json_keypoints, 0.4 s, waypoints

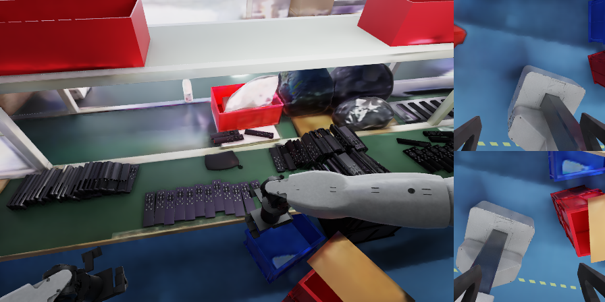R 475 -70 202, -1 0 -100, 37 -93 0, 89. L 308 397 152, 14 -10 -98, 35 -92 14, 89. Base. Camera 159 62 906, 69 0 -73, 0 -100 0
{"right": {"points": [476.3, -69.4, 321.8, 455.1, -19.1, 201.8, 495.6, -120.4, 201.8]}, "left": {"points": [290.6, 408.4, 270.3, 327.1, 346.4, 159.8, 288.6, 447.3, 144.3]}, "base": [0.0, 0.0, 0.000]}

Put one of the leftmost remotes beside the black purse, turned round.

{"right": {"points": [475.7, -69.2, 321.9, 454.9, -19.0, 201.8, 495.2, -120.3, 202.0]}, "left": {"points": [290.0, 408.8, 270.3, 326.6, 346.9, 159.9, 288.9, 448.1, 144.5]}, "base": [18.3, 6.2, -0.013]}
